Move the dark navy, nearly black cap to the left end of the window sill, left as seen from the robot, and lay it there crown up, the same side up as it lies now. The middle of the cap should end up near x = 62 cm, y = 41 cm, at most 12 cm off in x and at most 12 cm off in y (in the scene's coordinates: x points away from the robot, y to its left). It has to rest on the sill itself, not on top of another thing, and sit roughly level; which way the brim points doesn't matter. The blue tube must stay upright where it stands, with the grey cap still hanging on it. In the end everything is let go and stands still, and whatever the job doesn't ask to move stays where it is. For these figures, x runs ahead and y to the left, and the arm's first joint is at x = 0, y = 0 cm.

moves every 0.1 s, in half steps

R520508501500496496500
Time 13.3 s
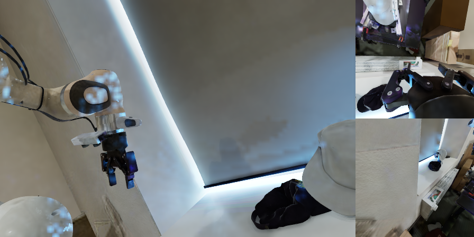C499 R443527421470595503430476567088e405437316

R542516505498494492500
R570526508498490488500
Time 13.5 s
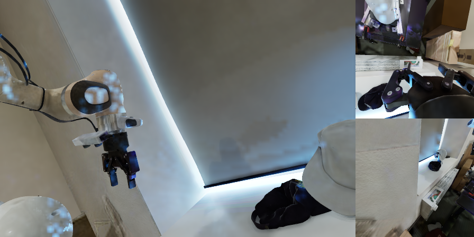C499 R445528421472596502429478567088e406436317

R590532509498488486500
R584528511498488488500
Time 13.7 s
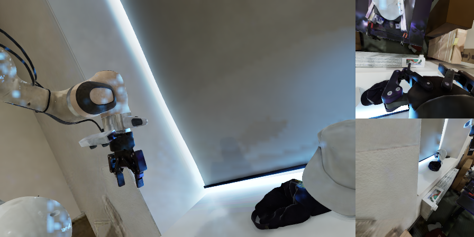C499 R451530421476597501427481565088e407435319

R588528513498486488500
R591528515496486486500
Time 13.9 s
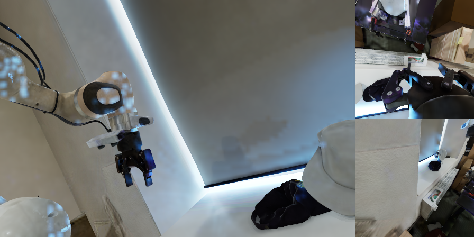C499 R457533422479598500424483563088e410434323

R599530515495484484500
R574522511498488490500
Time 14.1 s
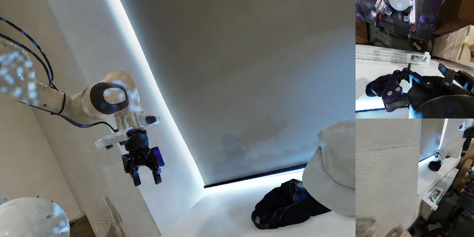C499 R463535422482598498422487561088e412433326

R576524513498488490500
R584526513498486488500
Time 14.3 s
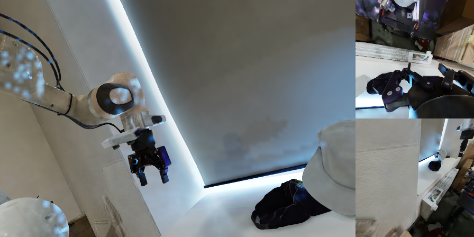C499 R468537423485599498420489559088e414433329

R596528513497484484500
R574522509498488488500
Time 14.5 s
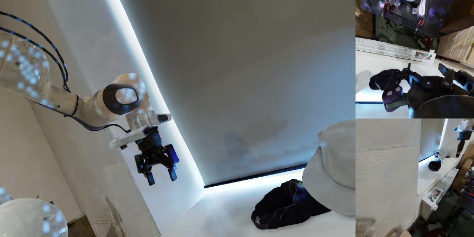C499 R474539424489599497418493557088e417432332

R576524511496488488500
R582526511496486488500
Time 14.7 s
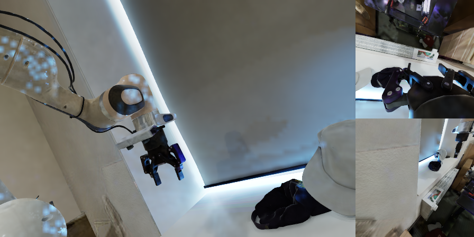C499 R478541424492600495416495555088e419432335

R596530513496484486500
R576524511498488490500
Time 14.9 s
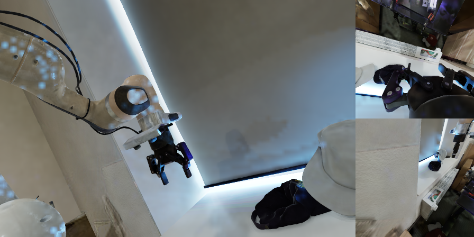C499 R484543425495600494415499552088e421432337

R578526511498488490500
R584526513498486488500
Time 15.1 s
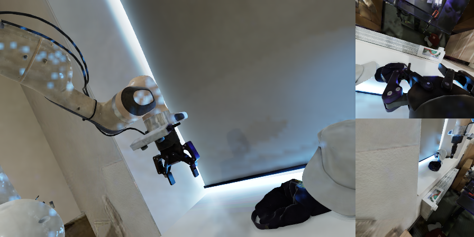C499 R489545425498600494414501550088e424432340

R596530513497484484500
R576522511498488488500
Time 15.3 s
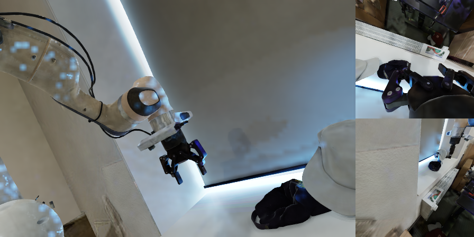C499 R495547426502600493412505547088e427432343

R578526511498488488500
R582526513496486488500
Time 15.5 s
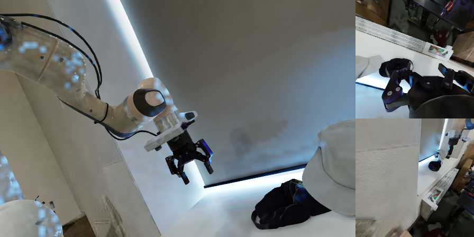C499 R500549426505600493411508545088e430432345

R594530513496484486500
R576524509498486490500
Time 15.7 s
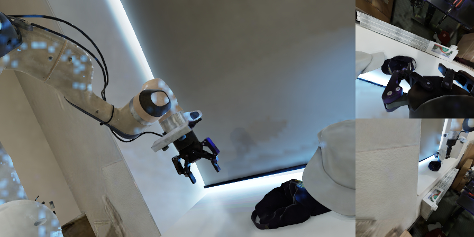C499 R506551427508599492410511542088e433433348

R580528511498486488500
R586528511498486486500
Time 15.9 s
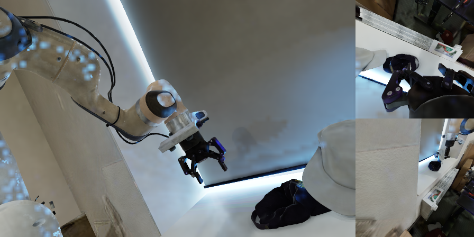C499 R511553428511599492409514540088e436433350

R596530513495484484500
R574524511498488488500
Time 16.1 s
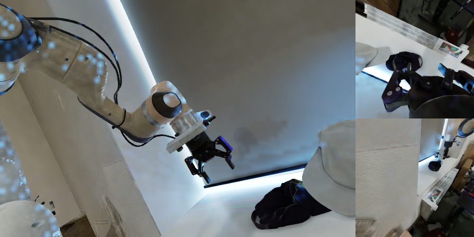C499 R517555428516598491409518537088e439434352

R578528511498488490500
R584528513498486488500
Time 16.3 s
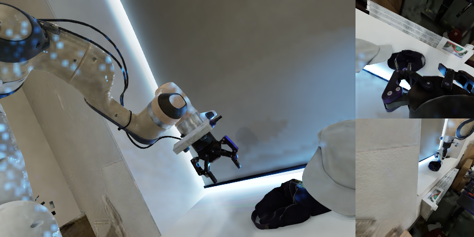C499 R521557429518598491409520535088e442435354

R596532513496484486500
R576526509496488488500
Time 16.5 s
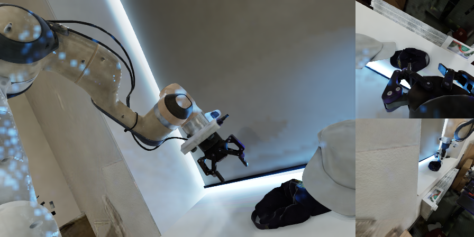C499 R527559429522597491408524532088e445437356

R580528511496488488500
R584530513498486486500
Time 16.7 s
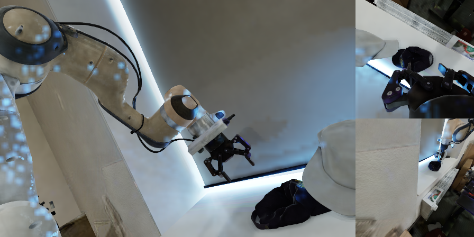C499 R532561430525596491408526529088e448438359

R591530515498486486500
R590532513498486486500
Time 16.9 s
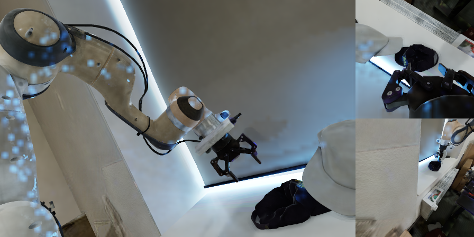C499 R538563430528595491408530527088e451440361

R584530511498486488500
R574526511498488488500
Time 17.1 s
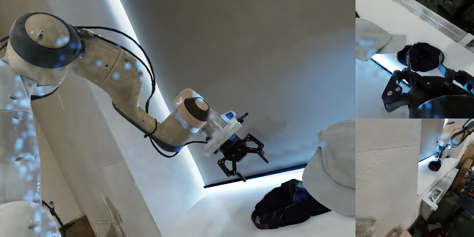C499 R544565431531595492409533524088e454442363

R562520510498490490500
R552516510498490492500
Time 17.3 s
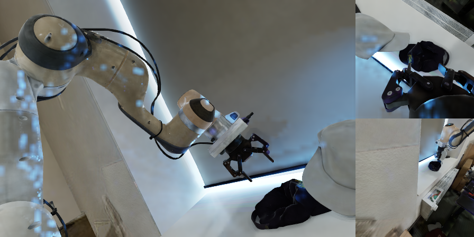C499 R547567431534594492409535522088e456443364

R544512508498492492500
R538508507498492494500
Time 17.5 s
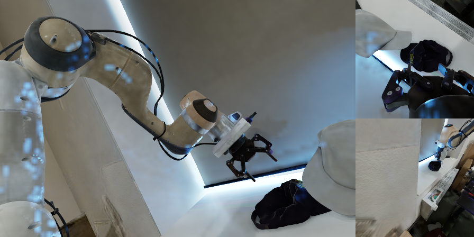C499 R550567432535593492409536521088e458444365

R534508505498494494500
R532508505498494494500
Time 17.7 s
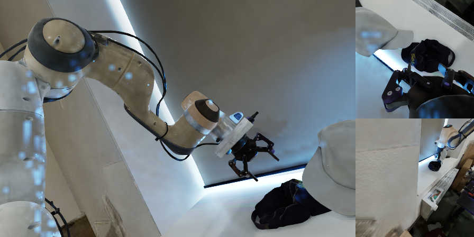C499 R552568432536593492409537520088e459445366

R532508505500494494500
R530508505500494496500
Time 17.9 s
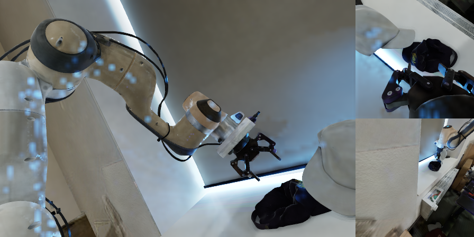C499 R553568432537593492409538519088e459446366

R526506503
R520504501
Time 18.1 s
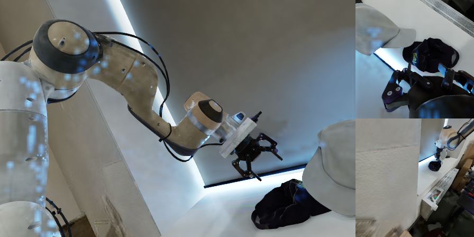C499 R554569433537592492409538519088e460446367

R516502501
R512502502
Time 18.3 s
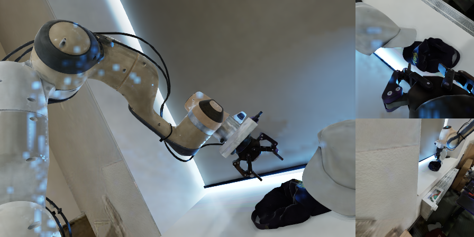C499 R555569433537592492409538519088e460446367

R512500500
R510500500
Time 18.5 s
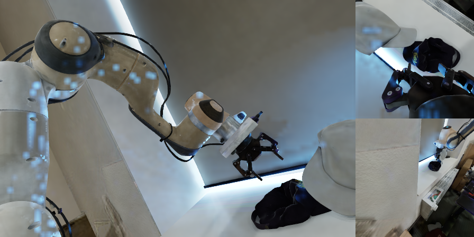C499 R555569433538592492409538518088e461447367

R510500500
R506502500
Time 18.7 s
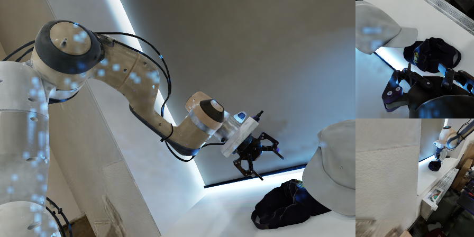C499 R556569433538592493409539517088e461447367

hold
hold
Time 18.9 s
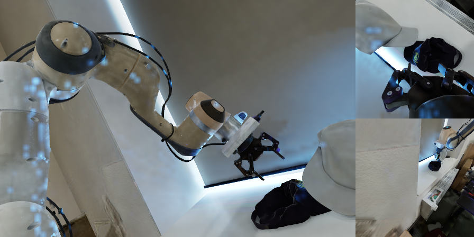C499 R556569433538592493409539517088e461447367

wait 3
R506520498
R514540498
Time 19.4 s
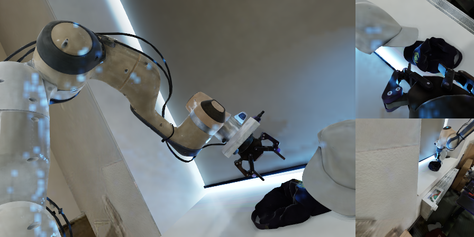C499 R556570433538592493409539517088e462447368

R524566495
R530584495
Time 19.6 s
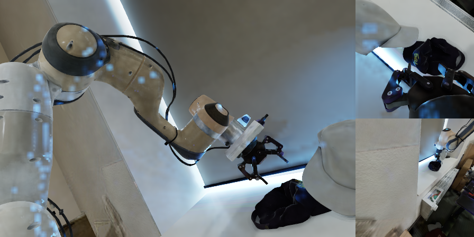C499 R558574432538592493409539516088e464449369

R528572499
R528568501
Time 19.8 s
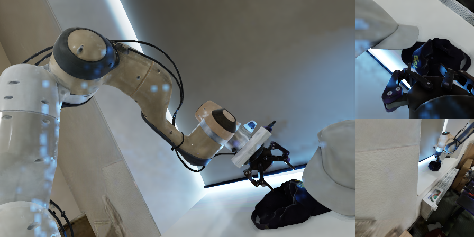C499 R560580431538592493409538515088e467452371

R526556503
R524548503502506498500
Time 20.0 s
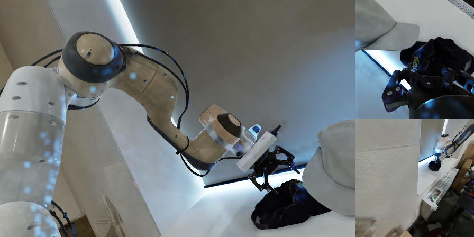C499 R561585431538592493409538515088e469455373

R516534503502506498500
R514528504502506498500
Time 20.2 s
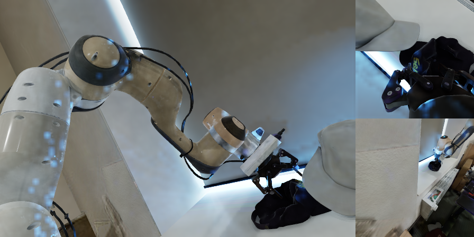C499 R563588431538592493409538515088e470457374

R512524504502506498500
R512522502
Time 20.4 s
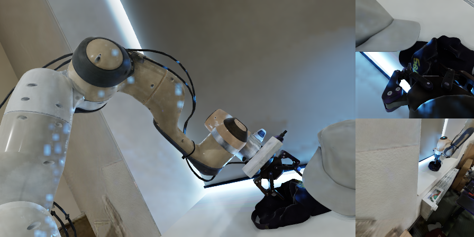C499 R563589431538592493409539515088e471458374

R510520502
R508518502
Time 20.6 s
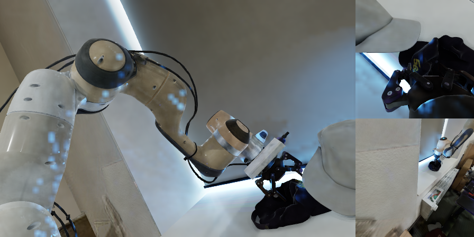C499 R564591431538592493409539515088e472459375

R508518502
R508518502
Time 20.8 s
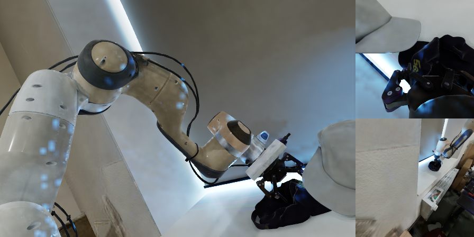C499 R565592431538592493409539515088e473460375

R508518502
R504512502
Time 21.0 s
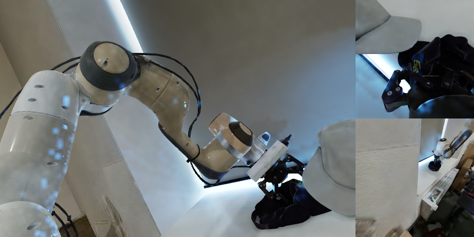C499 R565593431538592493409539515088e473461376

R502508502
hold
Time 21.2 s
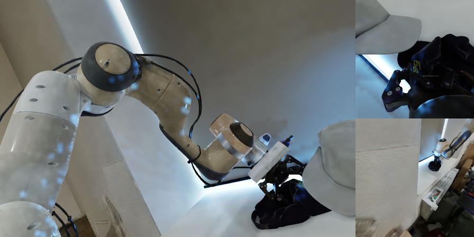C499 R565594431538592493409539515088e474461376

hold
hold
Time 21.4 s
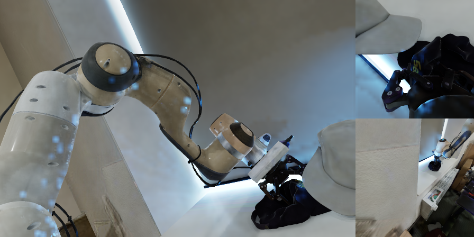C499 R565594431538592493409539515088e474461376

hold
R500500502500504498460
